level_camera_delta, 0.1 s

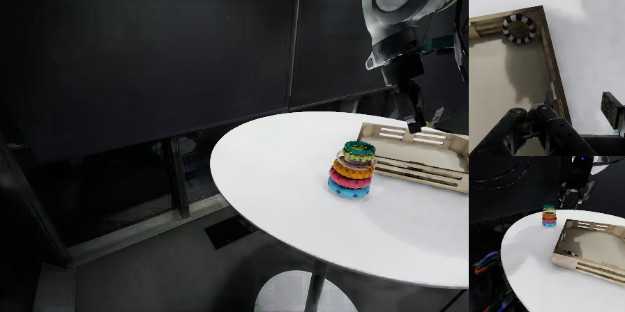R 435 210 513, 31 88 -37, -72 -5 -70, 55. Camera 360, -2 47 88, 100 4 0

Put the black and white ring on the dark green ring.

R532515513484490492495
